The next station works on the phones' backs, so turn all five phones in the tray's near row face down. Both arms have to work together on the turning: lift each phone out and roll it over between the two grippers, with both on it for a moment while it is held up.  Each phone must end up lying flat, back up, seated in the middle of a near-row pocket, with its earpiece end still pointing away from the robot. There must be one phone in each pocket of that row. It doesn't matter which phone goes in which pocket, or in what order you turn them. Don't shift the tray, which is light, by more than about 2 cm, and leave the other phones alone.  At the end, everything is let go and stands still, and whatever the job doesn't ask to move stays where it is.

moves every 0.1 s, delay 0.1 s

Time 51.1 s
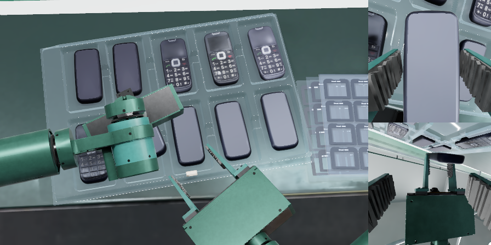C568 R507733321444524579423520440072e591676302 L481747346495593537595493532054e420677294

R507500495e509505497 L498522500505514510490
R502500499 L500516499501503502490
L499508499
L499502499
hold
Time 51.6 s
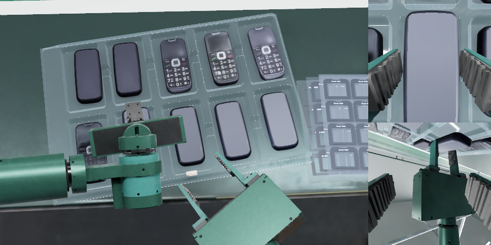C568 R509733320444524579423520440072e594677301 L481754346492591542598500518054e422678292

hold
hold
hold
hold
hold
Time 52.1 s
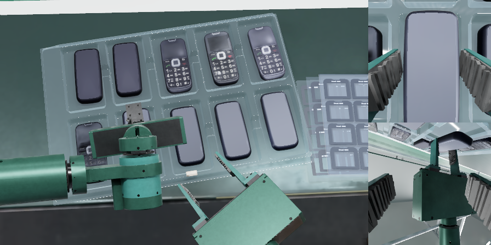C568 R509733320444524579423520440072e594677301 L481754345492591541598501518054e422678292

L500507499
L500514498
L500514499
L500513499
L500509499
L500505500
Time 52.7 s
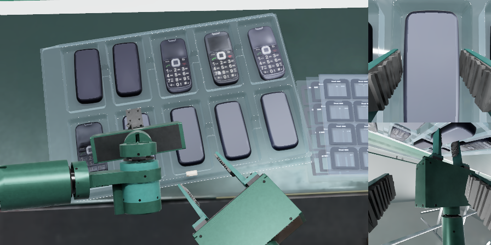C568 R509733320444524579423520440072e594677301 L481761345492591541598501518054e423679290

L500502500500500500514
L500501500500500500507
hold
hold
hold
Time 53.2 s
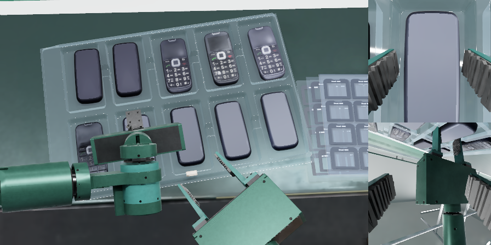C568 R509733320444524579423520440072e594677301 L481761345491591541598501519062e423679290

hold
L500493500
L500487500
L495473500
L491460499
L469470497
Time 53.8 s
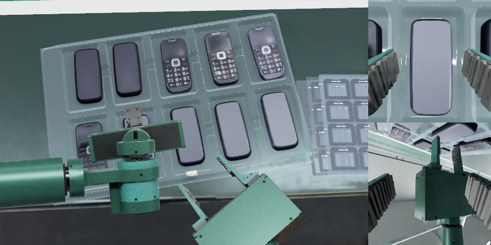C568 R509733320444524579423520440072e594677301 L480751344492591541598500518062e417679292

L449484494
L454502494
L466515496
L482516497e484510489
L492514499e495508490
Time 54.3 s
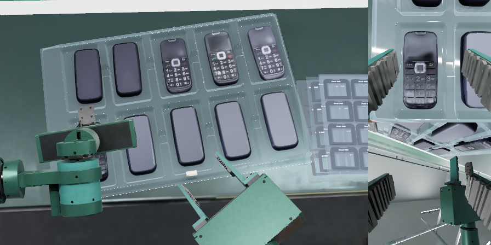C568 R509733320444524579423520440072e594677301 L460751342491590542598501519062e401682292

L497508499
hold
hold
hold
L498506500
L496513499
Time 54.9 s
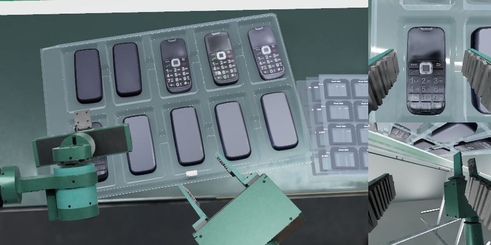C568 R509733320444524579423520440072e594677301 L460753342492590542598500518062e399684289

L497515499
L498516500500501500500
L499512500
L499508499
L500503499
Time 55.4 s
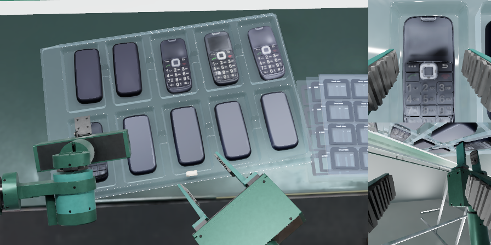C568 R509733320444524579423520440072e594677301 L459760341492591542598500517062e399685288

hold
hold
hold
L500501500500500500482
L500501500500500500482
L500497500500500500490
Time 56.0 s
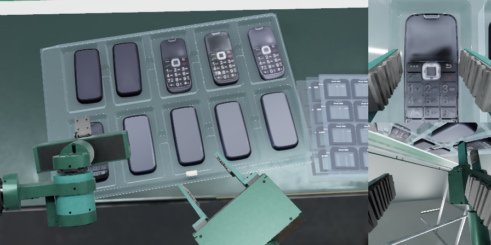C568 R509733320444524579423520440072e594677301 L458761341492590542598501517054e399685288

L500493500500500500490
R494500502 L500485501500500500490
R487500504 L500479500
R471501507 L507471502496487492490
R458501510 L513465502491474484490
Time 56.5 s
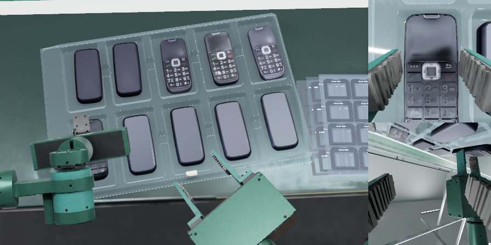C568 R503734322445525580423521440072e590677299 L459752341493592538596497526054e400684289

R456501509 L521468503490471483490
R457501509500499500500e478502486 L527473504490470483490e526498499
R469500506e487504488 L522481504494482489490e522499498
R482500503 L515489502497494495490
R492500502 L507495501
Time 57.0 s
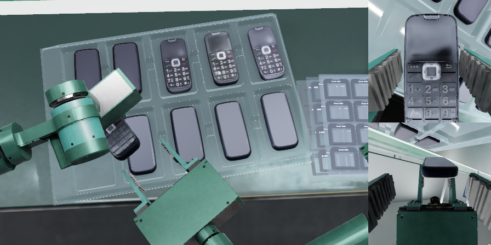C568 R485734326444524579423521439072e580677294 L470739343503597525575481563054e408683291

R498500501 L502499500
hold
hold
R495503505
R489506510
R485507515
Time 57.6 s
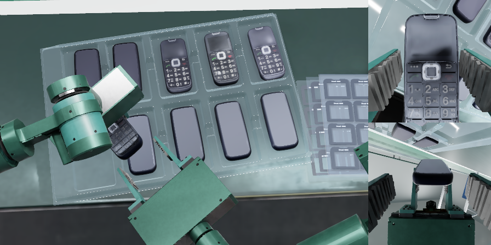C568 R482736328444524579423521440072e577677293 L470739343504597525575481563054e409682291

R483507519
R488505514e496504491
R493502508e501506492
R497501504499500500470
R500500502500500500470
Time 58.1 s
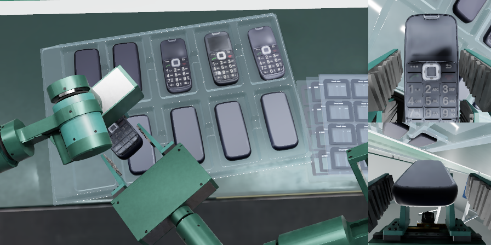C568 R476738334444524579423521439063e574677290 L470739343504597525575481563054e409682291

R500500500500500500479
R500500500500500500489
R500500500500500500489
R500500500500500500489
R500500500500501501490 L500499500500500500525
R499500500499501502490 L500499500500500500525
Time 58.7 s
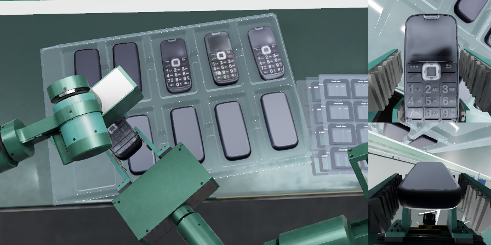C568 R476738335444524579423521439054e575678289 L470739343503597525575481563061e409683291

R500501500491504512490 L500500500500500500517
R500500500484507523490 L500500500500500500506
R500500500477511534490e512515487
R501501500471514542490e513517483
R501502500468515545490
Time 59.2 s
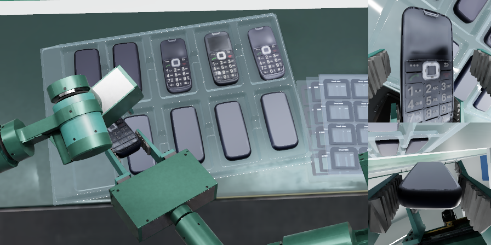C568 R476738334444525579420459456054e578682285 L470739343503597525575481563078e409682291

R500501500468515545490
R501501500469515544490
R501501499469515544490
R501501499469515545490
R500501500469515544490
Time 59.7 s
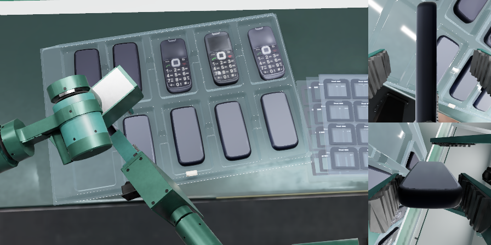C568 R476737334444526579484404521054e582687278 L470739343503597525575481563078e409682291

R501502500469515544490
R501502500469515545490e504509480
R501502499469514545490e503508481
R501502499469514544490
R501501499476511533490
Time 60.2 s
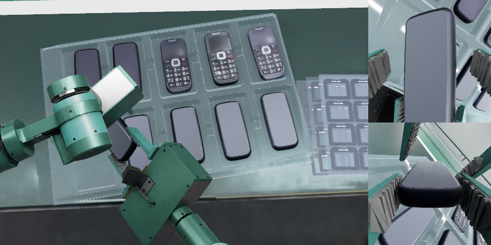C568 R476737334443526578565457563054e583691271 L470739343503597525575481563078e409682291

R500501499484508523490
R500502499492504512490
R501502500
hold
hold
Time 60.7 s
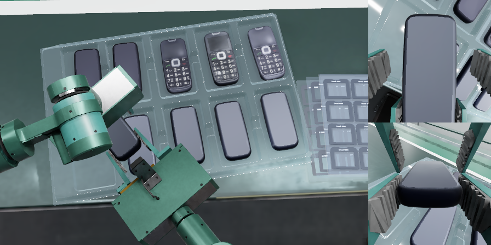C568 R476738334443526578575480563054e584692268 L470739343503597525575481563078e409683291

hold
L501502499501501500500
L502504498501503500500
L501502499501502500465
L500501500500500500465
L499500500500500500474
L500500500500500500486
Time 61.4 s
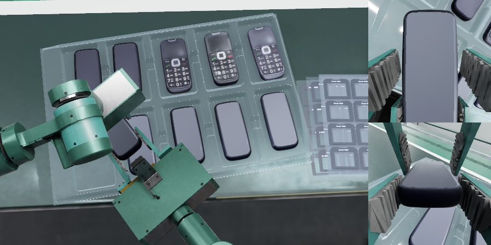C568 R477738335443526578576479562054e584692268 L471739343504596526576480561054e409683291

L500500500500500500490
L500500500500500500490
L500501500500500500490
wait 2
R500500500500500500519
R500500499500500500519
R504498495500500500512
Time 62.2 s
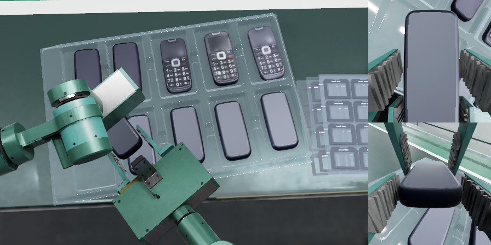C568 R477738335443526578576480562071e585693267 L471739343504596526576480561054e408683290

R507497491
R516495481 L494503499500501501490
R525492474 L488506498
R533494480 L478513497505514509490
R539497488 L472518497510527517490
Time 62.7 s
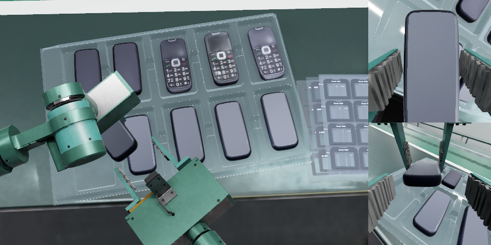C568 R486734325442526577575481563072e595696264 L466742342501596529583483553054e405684289

R530499493 L478525498510529518490
R518500497 L487531499510528518490
R508500499 L494525499506515510490e499506491
R503501499 L499517500501503502490e502506491
L500508500
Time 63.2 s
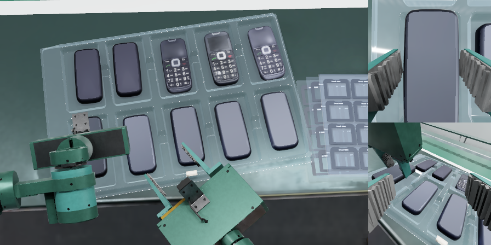C568 R495733324443526578576480562072e606698264 L459755341492591541598500518054e399686287

hold
hold
hold
L499505499
L498511497
L499512498
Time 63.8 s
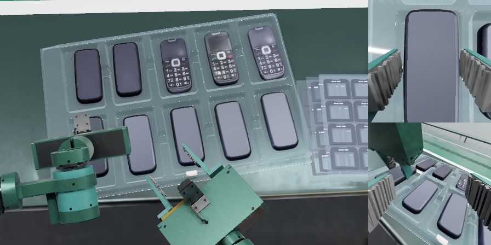C568 R495733324443526578576480562072e606698264 L459757341492591542598500518054e400687286

L499511499
L499507500
L500504499
L500502499500500500514
L500501500500500500507
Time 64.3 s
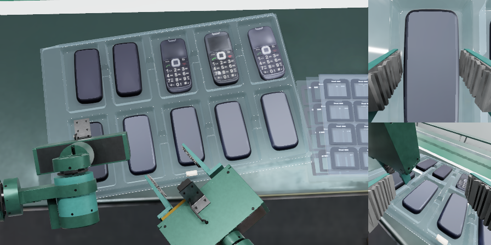C568 R495733324443526578576480562072e606698264 L458761340492591542598500518059e400688284

hold
hold
hold
hold
L500494500
L500489500
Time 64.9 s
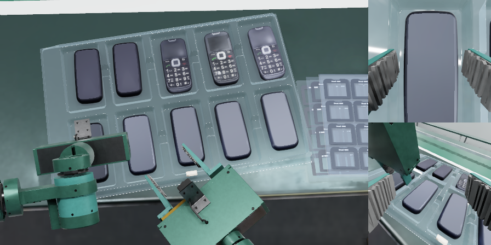C568 R495733324443526578576480562072e606698264 L459760340492591542598500518062e399687285

L500478500
L500467500
L494457501
L488450501
L485455501e495497505
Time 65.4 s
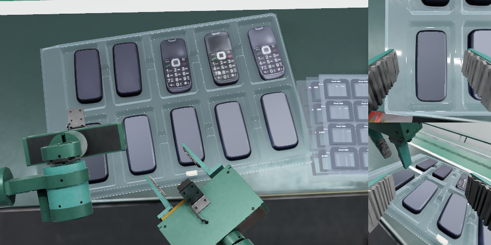C568 R495733324443526578576480562072e606698264 L457741340493591541598500518062e398685288

L485462501e496499502
L488476500
L493486500
L497493500
L499498500
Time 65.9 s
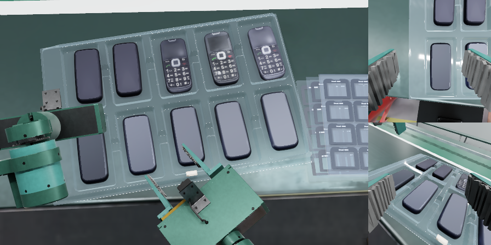C568 R495733324443526578576480562072e606698264 L452729340493591541598500518062e395684289

hold
hold
hold
hold
hold
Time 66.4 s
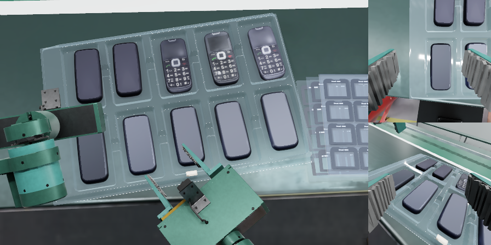C568 R495733324443526578576480562072e606698264 L452729340493591541598500518062e395684290

hold
hold
hold
hold
hold
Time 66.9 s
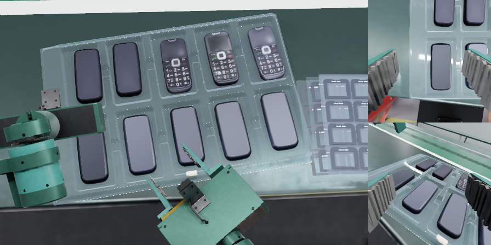C568 R495733324443526578576480562072e606698264 L452729340493591541598500518062e395684290

hold
hold
hold
hold
hold
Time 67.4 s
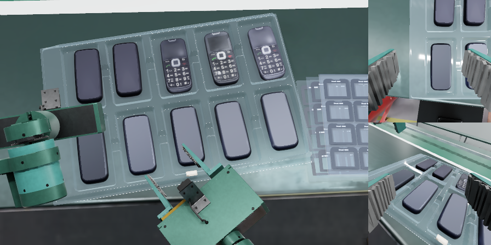C568 R495733324443526578576480562072e606698264 L452729340493591541598500518062e395684290

done
